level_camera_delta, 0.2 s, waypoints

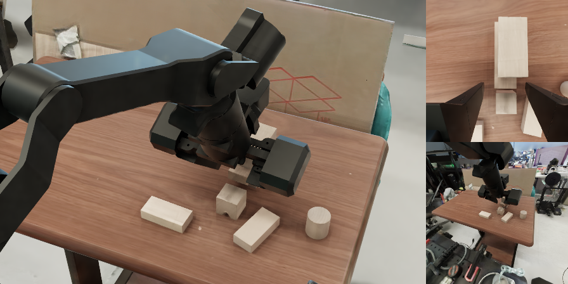R 31 563 585, 19 91 38, 89 1 -46, 53. Camera 615, 0 66 75, 100 0 0

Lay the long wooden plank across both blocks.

R500507501500500500468
